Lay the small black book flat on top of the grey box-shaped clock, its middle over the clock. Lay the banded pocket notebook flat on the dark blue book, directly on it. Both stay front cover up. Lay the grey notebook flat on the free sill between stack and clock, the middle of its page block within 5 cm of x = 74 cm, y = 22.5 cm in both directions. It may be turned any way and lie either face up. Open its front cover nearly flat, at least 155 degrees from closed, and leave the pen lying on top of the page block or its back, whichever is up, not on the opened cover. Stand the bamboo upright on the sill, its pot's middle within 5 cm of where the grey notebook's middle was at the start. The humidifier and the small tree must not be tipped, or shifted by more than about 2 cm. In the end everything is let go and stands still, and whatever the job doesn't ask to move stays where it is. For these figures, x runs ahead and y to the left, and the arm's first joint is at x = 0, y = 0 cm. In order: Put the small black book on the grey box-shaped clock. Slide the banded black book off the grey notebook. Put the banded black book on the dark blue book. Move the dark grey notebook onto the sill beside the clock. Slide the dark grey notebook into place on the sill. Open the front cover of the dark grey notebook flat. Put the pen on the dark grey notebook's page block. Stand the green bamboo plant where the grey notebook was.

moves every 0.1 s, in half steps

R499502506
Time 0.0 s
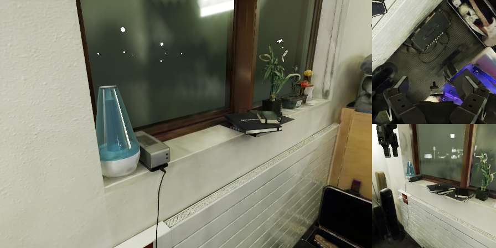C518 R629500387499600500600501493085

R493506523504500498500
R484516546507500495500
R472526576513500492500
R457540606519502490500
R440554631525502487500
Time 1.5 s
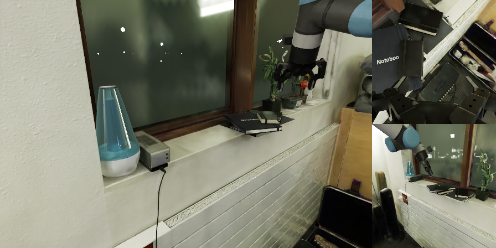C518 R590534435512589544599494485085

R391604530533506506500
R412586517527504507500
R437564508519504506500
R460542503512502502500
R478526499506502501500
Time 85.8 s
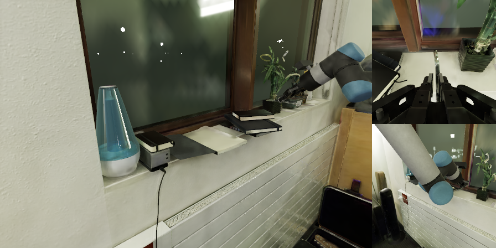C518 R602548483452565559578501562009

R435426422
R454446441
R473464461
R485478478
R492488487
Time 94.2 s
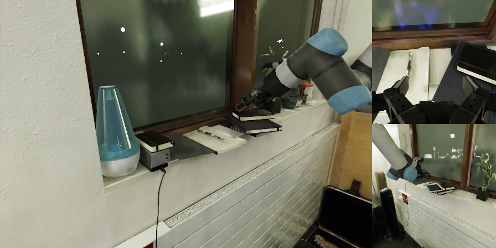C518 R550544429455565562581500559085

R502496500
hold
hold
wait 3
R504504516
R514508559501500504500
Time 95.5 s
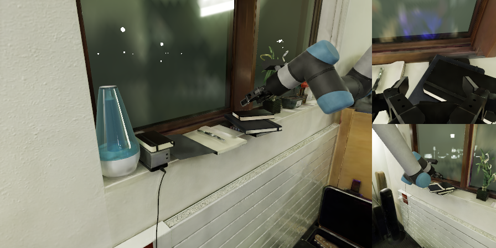C518 R560546456450559563580504560085

R614522683512498513500
R662526711518496514500
R629520659513498510500
R679526685520498512500
R720528691524498513500
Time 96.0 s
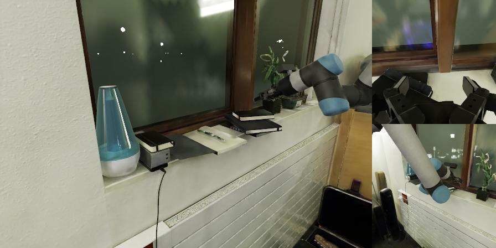C518 R582549485445551566579505561085

R685524652521498509500
R706526645523498509500
R697524620523498507500
R667522593521498505500
R621518563514498502500
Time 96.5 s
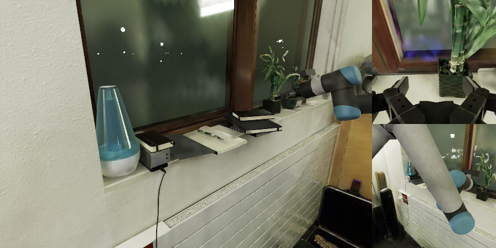C518 R611552506442540571578502562085

R575512537510500501500
R541510519
R519508510
R509506505
R504506503
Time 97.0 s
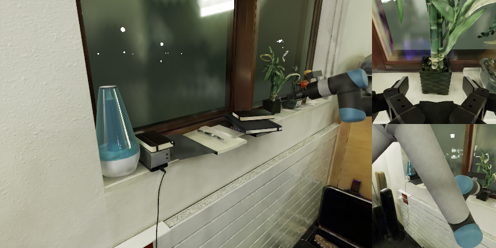C518 R618553509442538572578500562085

R502504502
R500504502
hold
hold
hold
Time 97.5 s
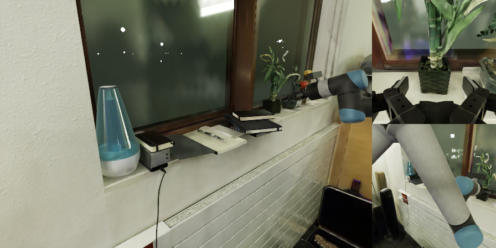C518 R618554510442538573578500562085

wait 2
R493506507
R486512514500502500500
R481518523498504500500
R475522527498506500500
R474524530498506500500
R472526532500508500500
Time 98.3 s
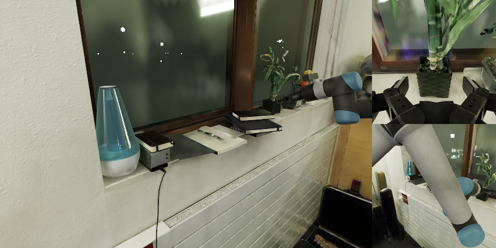C518 R616556513444538574579500561085

R474526530500506500500
R474524532
R474524532
R474522534
R474522534
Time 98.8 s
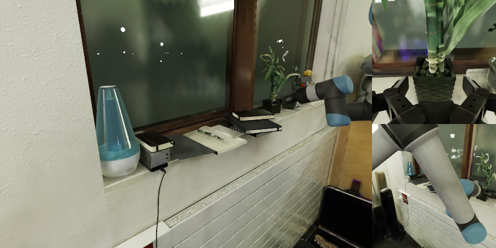C518 R612559518445538575581499559085

R472522536
R476520531
R479518525
R484514520
R490510513498502502460
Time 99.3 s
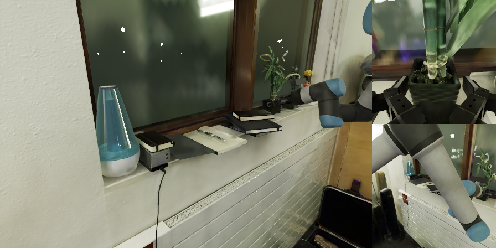C518 R609562522446537575581499559085

R493506507498502502460
R496504502498502500460
R496504501
R498502500500500500460
R500500500500500500460
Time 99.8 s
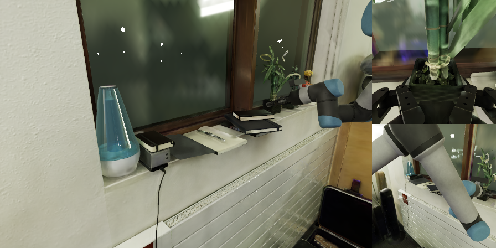C518 R608562523446537575581500558061

R500502500500500500460
R500502500500500500460
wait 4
R498492496
R497482494
R484464468498494500490
R470446441498490500490
R461432420500486500490
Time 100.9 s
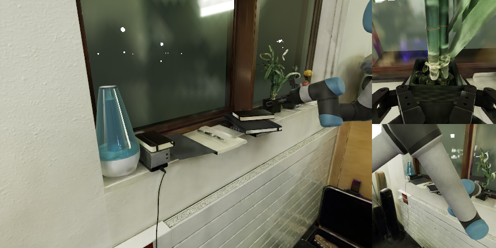C518 R607560520445538574580500560061

R454424409502484500490
R462434422502486500490
R470446441502488500490
R481460462502492500490
R489472479
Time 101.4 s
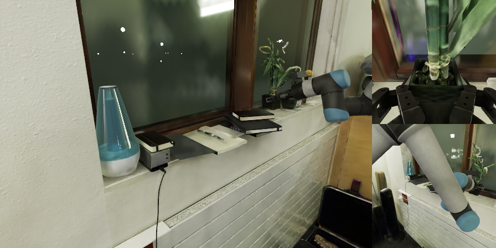C518 R602553510440539570576501565061

R494478489
R497482494
R498484496
R498486498
R498490500
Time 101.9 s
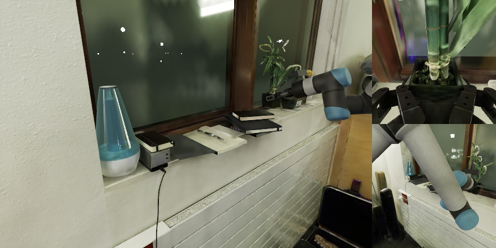C518 R601551509440538570576500565061

R500494500
hold
hold
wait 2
R495508491
R491512481500498500490
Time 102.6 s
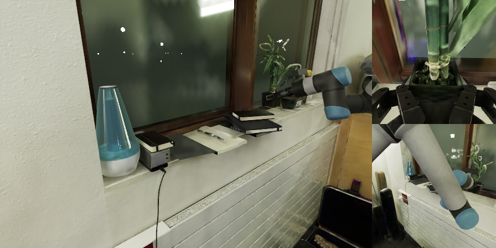C518 R601551509439538570575500566061

R486516470500496500490
R481518464
R481518460500494500490
R478520458500492500490
R478518458500492500490
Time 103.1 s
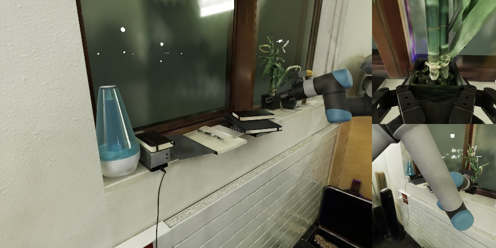C518 R598553504438538568574500567061

R478522458500492500490
R478524458500494500490
R480526458500494500490
R480530458500494500490
R480532458500494500490
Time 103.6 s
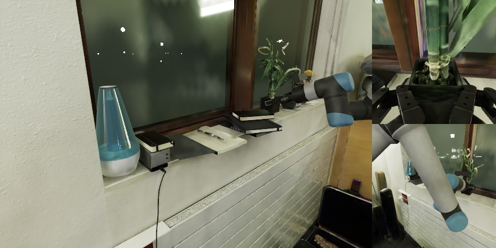C518 R596555498435538566572500570061

R483528466
R487536475
R492542483
R495540491
R497536494
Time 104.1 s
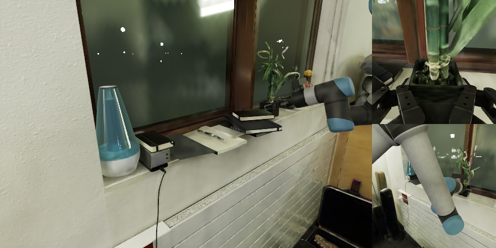C518 R594559494434537565570499571061

R498528496
R498520498498498500524
R500514498498498500524
R500512498500498500524
R500510500500500500524
